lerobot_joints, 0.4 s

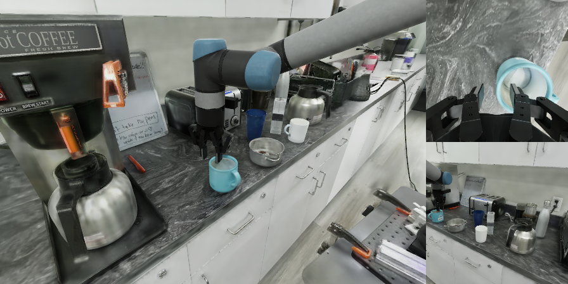R joints -154 -70 95 -115 -90 86, 484 387 99, 1 0 -100, -87 -50 -1, 38. Camera 47 639 425, 75 -44 -49, -52 -85 -2
{"j1.pos": -153.8, "j2.pos": -69.5, "j3.pos": 94.5, "j4.pos": -115.4, "j5.pos": -90.1, "j6.pos": 86.1, "grip.pos": 44}

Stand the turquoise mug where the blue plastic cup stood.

{"j1.pos": -153.8, "j2.pos": -68.1, "j3.pos": 96.3, "j4.pos": -118.4, "j5.pos": -90.1, "j6.pos": 86.1, "grip.pos": 40}
